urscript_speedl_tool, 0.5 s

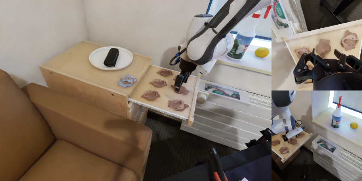R 262 505 591, 0 100 -3, -61 -2 -79, 86. Camera 492, 3 68 73, 100 -5 0

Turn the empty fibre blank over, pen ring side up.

speedl(in_tool([-0.001, 0.000, 0.037, 0.00, 0.00, 0.00]), a=5)
rq_move(10)
